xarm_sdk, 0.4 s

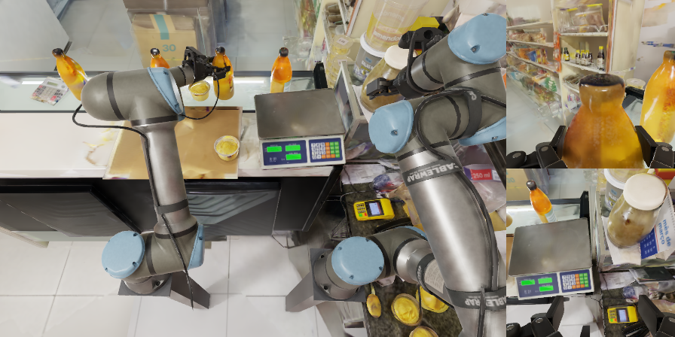R 371 -376 424, 50 -2 -87, -1 -100 2, 88. L 803 113 166, 68 -69 -25, -71 -71 1, 81. Camera -170 -32 956, 51 1 -86, 2 -100 1
right.set_servo_cartesian([370.9, -376.1, 424.2, 178.9, -29.9, -0.1])
right.set_gripper_position(850)
left.set_servo_cartesian([802.7, 112.6, 165.9, 177.4, -75.7, -42.5])
left.set_gripper_position(787)

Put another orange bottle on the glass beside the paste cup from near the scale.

left.set_servo_cartesian([802.4, 112.3, 158.3, 178.9, -75.9, -44.1])
left.set_gripper_position(439)
